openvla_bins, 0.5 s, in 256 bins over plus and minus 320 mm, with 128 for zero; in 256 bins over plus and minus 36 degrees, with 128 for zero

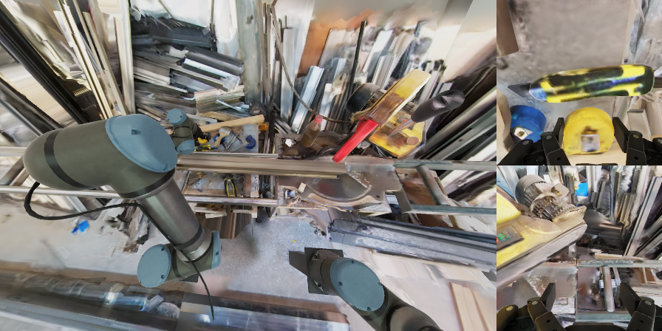R 714 -81 386, 11 -3 99, 99 2 -11, 88. L -289 -165 944, 7 17 98, -100 -3 7, 68. Camera 777, -5 -46 -89

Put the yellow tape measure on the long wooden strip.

128 128 128 128 128 128 255 128 129 130 128 128 128 80
